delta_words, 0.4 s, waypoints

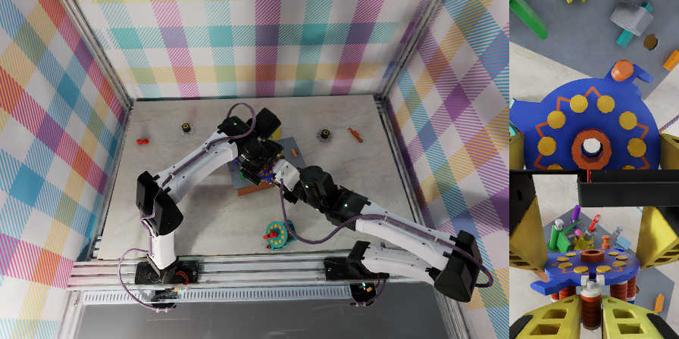R 72 744 402, -56 47 68, 59 -34 73, 12. L 37 754 436, 34 93 13, 58 -32 75, 83. Camera 959, -1 87 49, 100 1 0

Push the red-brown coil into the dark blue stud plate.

R left 4 down 4 away 6 tipaway 0 close 12 L left 2 tipleft 1 close 41
